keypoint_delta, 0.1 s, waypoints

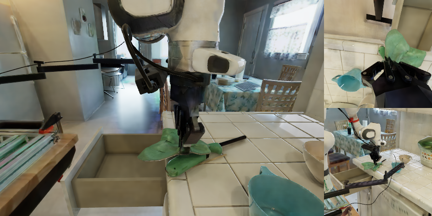R 52 207 294, 0 100 -1, -15 1 99, 9. Camera 263, 0 36 93, 100 -1 0

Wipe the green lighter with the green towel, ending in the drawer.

R503500501498500508501500491
